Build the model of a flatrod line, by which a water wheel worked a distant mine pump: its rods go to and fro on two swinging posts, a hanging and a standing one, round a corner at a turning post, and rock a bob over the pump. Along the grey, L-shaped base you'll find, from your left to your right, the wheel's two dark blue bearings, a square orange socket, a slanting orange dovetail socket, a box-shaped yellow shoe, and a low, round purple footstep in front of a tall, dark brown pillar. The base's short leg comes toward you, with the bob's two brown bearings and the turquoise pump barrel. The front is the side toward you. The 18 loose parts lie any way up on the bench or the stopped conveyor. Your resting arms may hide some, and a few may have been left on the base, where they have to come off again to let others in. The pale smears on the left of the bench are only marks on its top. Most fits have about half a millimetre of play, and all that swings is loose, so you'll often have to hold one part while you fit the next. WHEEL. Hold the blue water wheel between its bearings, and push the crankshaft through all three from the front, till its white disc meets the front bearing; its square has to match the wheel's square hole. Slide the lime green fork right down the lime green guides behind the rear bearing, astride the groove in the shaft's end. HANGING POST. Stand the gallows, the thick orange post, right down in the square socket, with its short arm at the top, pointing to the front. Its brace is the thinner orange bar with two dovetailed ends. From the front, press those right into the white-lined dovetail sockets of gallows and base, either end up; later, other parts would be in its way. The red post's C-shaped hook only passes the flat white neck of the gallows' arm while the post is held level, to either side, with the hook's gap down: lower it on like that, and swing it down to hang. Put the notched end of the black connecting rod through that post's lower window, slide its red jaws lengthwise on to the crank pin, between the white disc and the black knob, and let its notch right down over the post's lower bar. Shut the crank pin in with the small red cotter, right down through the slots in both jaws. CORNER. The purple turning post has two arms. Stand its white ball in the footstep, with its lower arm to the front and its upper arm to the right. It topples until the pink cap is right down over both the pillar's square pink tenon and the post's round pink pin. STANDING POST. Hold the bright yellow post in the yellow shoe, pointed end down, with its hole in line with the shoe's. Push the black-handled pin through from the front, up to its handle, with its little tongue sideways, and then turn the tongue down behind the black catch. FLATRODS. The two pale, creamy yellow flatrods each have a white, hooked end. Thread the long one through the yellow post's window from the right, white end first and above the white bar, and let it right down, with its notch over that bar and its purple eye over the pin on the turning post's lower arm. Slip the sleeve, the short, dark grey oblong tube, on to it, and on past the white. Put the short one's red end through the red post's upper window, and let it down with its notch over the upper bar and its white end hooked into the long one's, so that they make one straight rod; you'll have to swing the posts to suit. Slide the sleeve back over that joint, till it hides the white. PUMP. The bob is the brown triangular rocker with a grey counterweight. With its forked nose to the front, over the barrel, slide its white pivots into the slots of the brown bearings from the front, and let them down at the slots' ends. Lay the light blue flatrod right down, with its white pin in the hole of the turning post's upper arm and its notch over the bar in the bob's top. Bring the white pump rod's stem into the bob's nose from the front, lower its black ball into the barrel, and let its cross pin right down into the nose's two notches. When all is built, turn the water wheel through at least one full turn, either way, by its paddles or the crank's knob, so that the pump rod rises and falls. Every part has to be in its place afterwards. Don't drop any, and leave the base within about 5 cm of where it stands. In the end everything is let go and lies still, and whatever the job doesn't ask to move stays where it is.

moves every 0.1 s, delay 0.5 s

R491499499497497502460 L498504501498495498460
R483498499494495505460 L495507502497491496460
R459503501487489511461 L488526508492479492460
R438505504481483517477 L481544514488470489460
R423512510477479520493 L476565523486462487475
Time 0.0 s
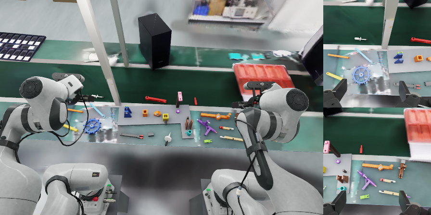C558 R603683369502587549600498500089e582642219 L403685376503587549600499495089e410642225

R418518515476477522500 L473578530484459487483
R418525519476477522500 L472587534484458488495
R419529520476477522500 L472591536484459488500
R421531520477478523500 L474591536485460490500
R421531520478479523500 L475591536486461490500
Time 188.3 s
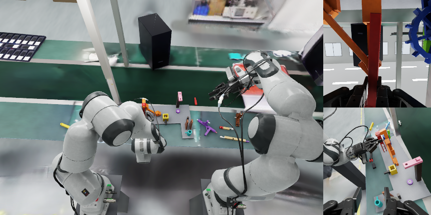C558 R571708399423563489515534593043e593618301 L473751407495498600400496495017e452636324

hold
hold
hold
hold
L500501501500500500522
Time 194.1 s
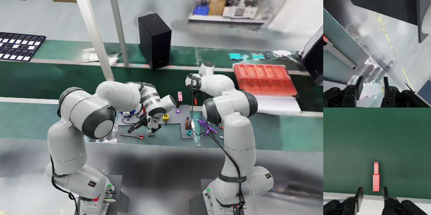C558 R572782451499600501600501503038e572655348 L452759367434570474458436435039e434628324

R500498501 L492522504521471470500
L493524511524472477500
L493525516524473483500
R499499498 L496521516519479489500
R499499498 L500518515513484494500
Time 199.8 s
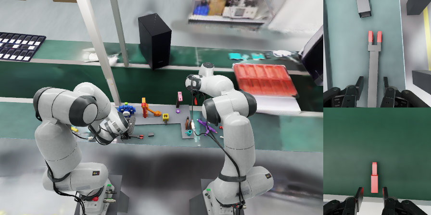C558 R573785451500600500600500502038e572656349 L448793374527596497488500401031e418628330

L499497499
L498497499
L498497499
L498497499
L498497498
L499497498
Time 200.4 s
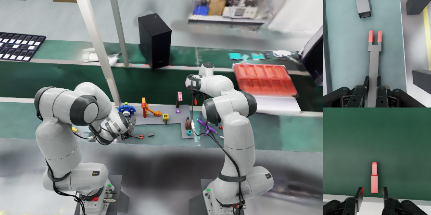C558 R573785451500600500600500503038e572656349 L449793374527596496487500401016e418628331

L499498497
L500498497
L500498497
L501498498
L501499498
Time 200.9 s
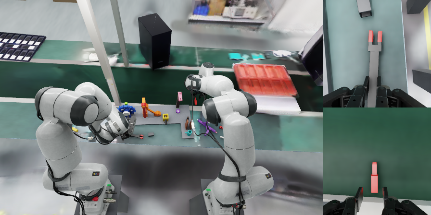C558 R573785451500600500600500503038e572656349 L449793374526597497488500401016e419628331

hold
hold
hold
hold
hold
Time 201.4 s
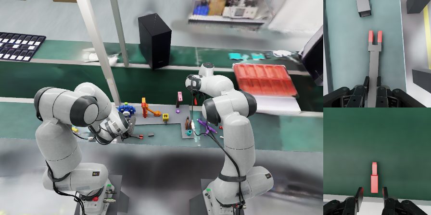C558 R573785451500600500600500503038e572656349 L448792374526597497488500401016e419628330

R500508501 L501491501
R500516501 L501483501
R500529501 L500467495497506499490
R501542502 L497454489495512499490
R502543504 L494442482490523500490
R502540508 L492434478487531501490
R502528511 L492438479484536503490
R501516512503501501500 L495445485484538504490
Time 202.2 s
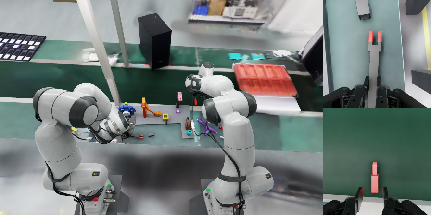C558 R573786450500600500600500503038e572657349 L449790373526596495486499401016e419626327

R500508513503501501500 L499457492483539506490
R499505512503501501500 L502468497482540507490
R499505510503501501500 L504477501482540509490
R500507509 L507484504481541510490
R500507507 L509492508481541511490
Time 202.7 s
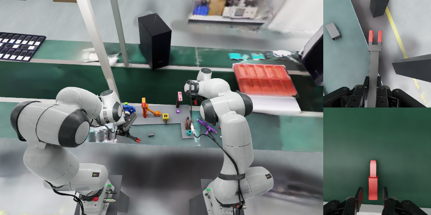C558 R573797448501600497600499503038e571662352 L447770363518593469453481414016e418618309

R500507505 L511497510481541512490
R499505504501501501462 L512502512482541514490
R498502502500501501462 L512504513483541515490
R498499501500501501463 L513507514486541517490
R498498500500500500479 L513508515487541517490
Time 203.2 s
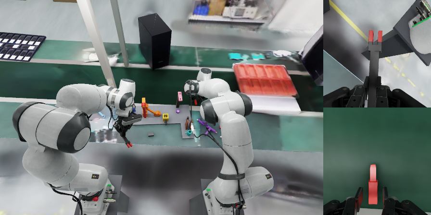C558 R573797450500600499600500503038e571663353 L443753357480584449425454453016e421618307

R500499498499500500484 L513510516489541518490
R500499498499500500484 L513512516491541518490
R500499498499500500484 L513515517493540518490
R500499498 L513517517495540519490
R500499498 L511520518498541518490
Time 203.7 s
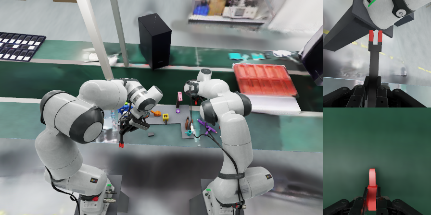C558 R573799452500600501600500502016e572665353 L441749359434564460430429502016e429624319

R500499498 L509523518500541518490
L508526519502541517490
L507528521504540516490
L507532525506540514490
L507535529508540513490
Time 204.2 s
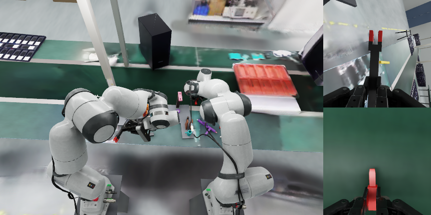C558 R573799451500600501600500502016e572665353 L443748366408540504463413532016e440629323

L506539535509540511490
L506543540509540509490
L506547545508537507490
L505550548508534506490
L502545539505524505490
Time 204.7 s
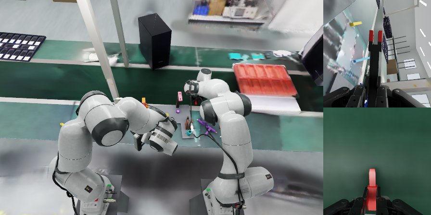C558 R573799451500600500600500502016e572665353 L446750376417518553499405531016e448633323

L499540528503516504490
L499532513500508504490
L501524505498503504490
L502519500497500504490
L501517499497500504490
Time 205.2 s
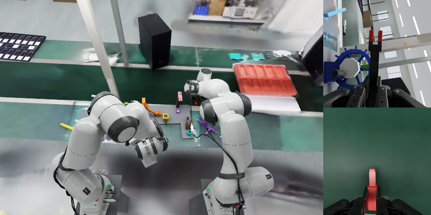C558 R573799451500600500600500502016e572665353 L450759398460497592518402504016e455643330

L498518498497499504490
L496518498497499504490
L495518498497499504490
L496515499497499504490
L498511500498499503490
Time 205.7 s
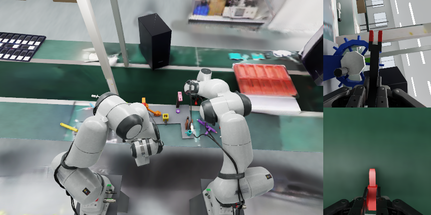C558 R573799451500600500600500502016e572665353 L451764403471493595519402498016e458650335

L500505501
hold
L501498501
L500497500
L499497499
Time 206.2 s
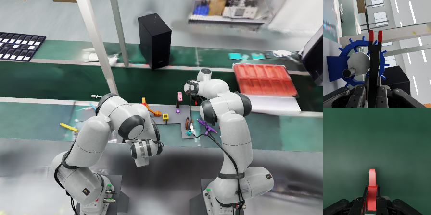C558 R573799451500600500600500502016e571665353 L450767403471494596521402500016e460652335

L499497499
L499497499
L499497499
L499497499
L499496499
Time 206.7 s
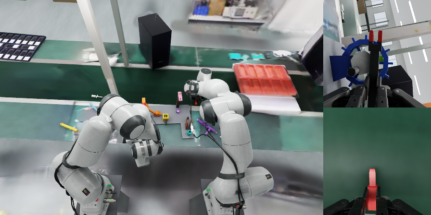C558 R573799451500600500600500502016e572664353 L450769403471494595522403501016e460654336

L499496499
R500490499 L499497499
R500480499 L498497498
R505460491501505503490 L498498498
R510442482501509507490 L498499498
R509425466500517512490 L498499498
R506414453500522516490
R494411442498528521490
R481413435497533523490
R463422432494536525490
R452431433492538526490
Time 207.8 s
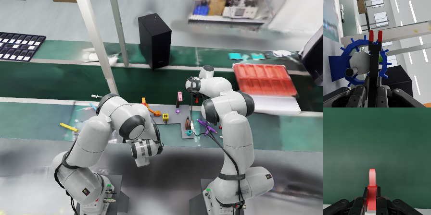C558 R574789451496600501600504497016e573658350 L450768403471494595522403501016e460653336

R440442435489538526490
R435450439487538525490
R430458443484537524490
R427464447482537523490
R424470453481535522490
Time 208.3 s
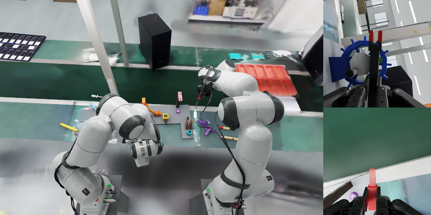C558 R569758435468595505587531461016e581634331 L450768403471494595522403501016e460653335

R422475458480533520490
R421480464480531518490
R420484469479530516490
R419489475479528515490
R418492480478526514490
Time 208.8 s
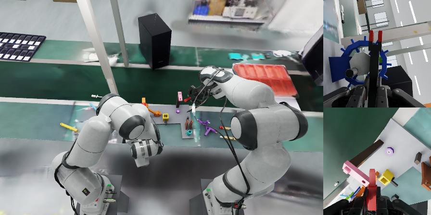C558 R541740415439579510545544422016e582621311 L450768403471494595522403501016e460653335

R423495488480523512490
R427499495481520510490
R444503504486515506490
R458506511489512504490
R477508515493508501490
